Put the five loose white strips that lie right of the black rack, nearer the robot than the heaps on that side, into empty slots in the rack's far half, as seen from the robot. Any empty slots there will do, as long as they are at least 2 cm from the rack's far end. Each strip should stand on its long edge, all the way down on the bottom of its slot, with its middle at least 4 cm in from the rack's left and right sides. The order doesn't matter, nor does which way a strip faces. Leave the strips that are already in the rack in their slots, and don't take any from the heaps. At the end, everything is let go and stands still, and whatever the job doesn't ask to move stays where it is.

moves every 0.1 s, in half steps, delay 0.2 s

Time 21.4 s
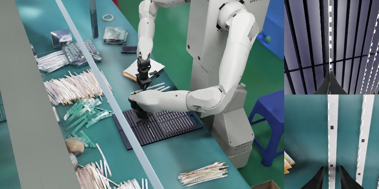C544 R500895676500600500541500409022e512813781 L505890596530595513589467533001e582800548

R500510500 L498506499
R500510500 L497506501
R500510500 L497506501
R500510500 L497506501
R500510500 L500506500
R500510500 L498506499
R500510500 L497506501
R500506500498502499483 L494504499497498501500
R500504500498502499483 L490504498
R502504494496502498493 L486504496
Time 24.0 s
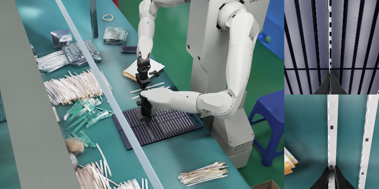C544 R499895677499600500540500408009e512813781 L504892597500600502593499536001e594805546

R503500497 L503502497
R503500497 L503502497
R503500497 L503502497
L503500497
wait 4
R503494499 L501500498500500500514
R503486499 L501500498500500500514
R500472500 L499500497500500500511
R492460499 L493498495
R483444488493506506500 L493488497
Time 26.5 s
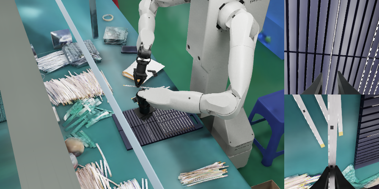C544 R489871656479592467519470406008e512812781 L503879596506598521586484549021e597804544

R478486454477518512500 L473446543527488494500
R467482449471524516500 L460434553531484494500
R471482446470522515500 L458436552531484494500
R476486450472522514500 L461444560532486492500
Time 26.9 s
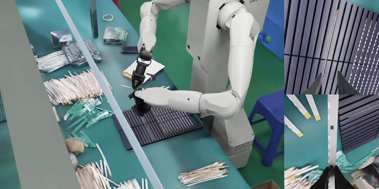C544 R485867646467583455512456411008e515817779 L499871600507594535579473555021e595804545

R476488455473522512500 L464450563530486491500
R488492473484514506500 L474464541517492496500e461448485
R490494478483514508500 L455444535519488502500e463456491
R483492480480518511500 L450442540523486501500
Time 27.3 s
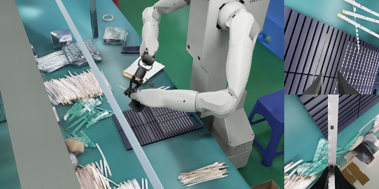C544 R480864636452568445505439421008e518823774 L496866609510585552570457557021e591802545

R487498486485514509500 L468464534518492499500
R497500488489510504500 L483488539514496497500e480496507
R493494491487512505500 L492500544517496496500
R493498495491508505500 L490492535513498501500
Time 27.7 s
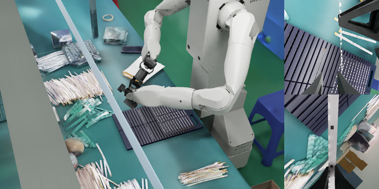C544 R478862632443558442502430429008e522827772 L488859612505579561563450559021e586797544

R496496494498506499500 L487490529507500503500
R493490495499504497500 L494496530e481480498
R493486491497504497500 L497500533506504502500e477476497
R493484491497504497500 L496496529503504503500
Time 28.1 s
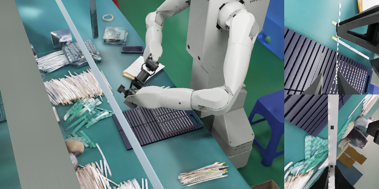C544 R478862630439554441500426433008e524830770 L488861615505576565560446559021e586798545

R495490496500504496500 L478476521503502508500
R495490496500504496500 L483478525504504506500
R493486495497504497500 L492490529506504502500e477476499
R493488495 L494492528506504502500e476470496
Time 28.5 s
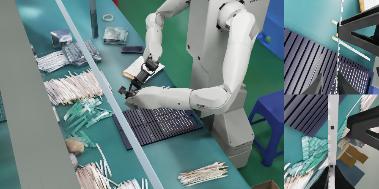C544 R478861629439553441498425434008e524831768 L489864617505576564560446559021e584796545

R496494498 L488482519
R497498501 L477468514503502508500
R497498503 L484474517504502506500
R495498502 L492482518
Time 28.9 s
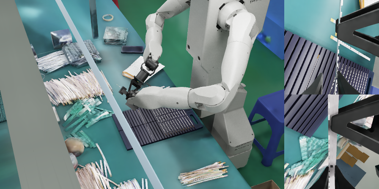C544 R478859628439553441496424435008e524831768 L490866618506576565560445558021e582793544

R497498501 L494486519
R497496501 L496488515
L495490511
L498492506
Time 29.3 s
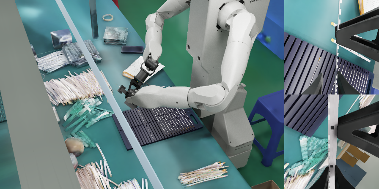C544 R477859628439553441496424435009e524831768 L488864619505576565561446558021e582793544

hold
hold
hold
hold
